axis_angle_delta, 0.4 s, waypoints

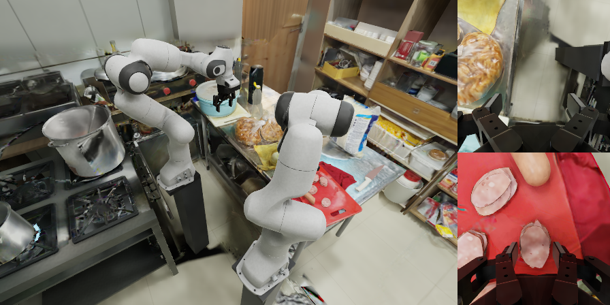R 452 -157 45, 1 0 -100, -78 63 -1, 46. L 330 335 314, -1 0 -100, -100 0 1, 85. Camera -389 -502 976, 49 55 -67, 74 -67 0

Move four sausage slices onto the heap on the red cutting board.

right position: 6.2 -3.8 3.3; rotation: -0.01 0.05 -1.00 12.5; gripper: 2.0
